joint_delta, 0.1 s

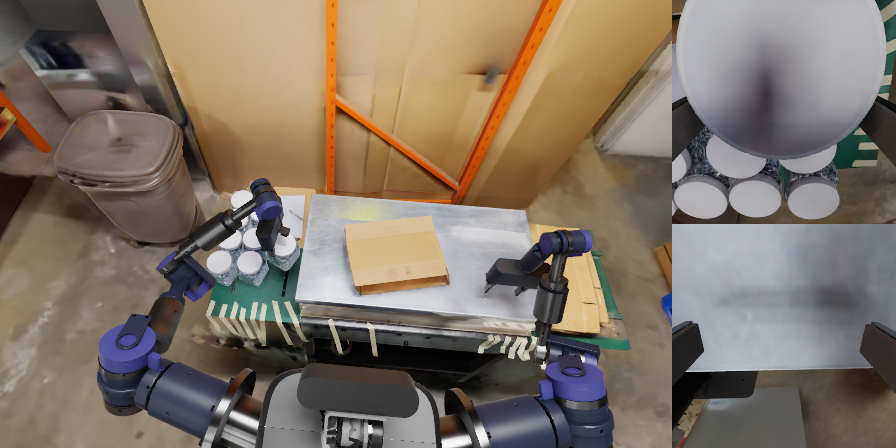R joints 125 -58 -75 -104 30 144 10, 418 -484 240, 0 -1 -100, -2 -100 1, 90. L joints 31 69 -46 -87 -56 115 34, 528 272 231, 0 -2 -100, -100 9 0, 88. Camera -89 31 1360, 53 3 -85, 9 -100 2

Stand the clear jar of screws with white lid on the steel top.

L421463536477402529453460
